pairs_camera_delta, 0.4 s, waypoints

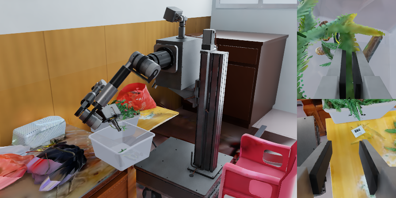R 46 -100 2089, -53 82 -21, -68 -26 69, 24. L -180 185 1601, 53 83 -16, -52 17 -83, 4. Camera 896, 0 -94 -34

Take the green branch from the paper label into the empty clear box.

R: position x=+0 y=+0 z=+0 rotation rx=+0.0 ry=+0.0 rz=-0.2 | L: position x=+11 y=+105 z=-24 rotation rx=-0.6 ry=+4.8 rz=+5.5 grip=-4
